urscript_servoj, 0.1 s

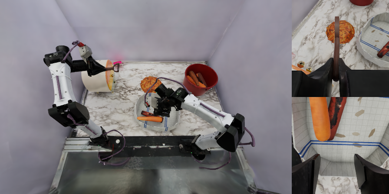R joints 50 85 73 -60 -9 -41, 191 -71 152, 7 35 -94, 100 2 8, 59. L joints 24 95 110 -84 75 70, 344 289 355, 47 -84 -26, -87 -48 -2, 10. Camera -110 16 853, 49 3 -87, 7 -100 0
servoj([0.8740, 1.4872, 1.2816, -1.0410, -0.1547, -0.7091]) # right
rq_move(89) # right
servoj([0.4148, 1.6583, 1.9133, -1.4583, 1.3034, 1.2155]) # left
rq_move(228) # left

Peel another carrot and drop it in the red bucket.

servoj([0.9302, 1.5440, 1.2366, -1.0535, -0.1604, -0.6834]) # right
rq_move(255) # left
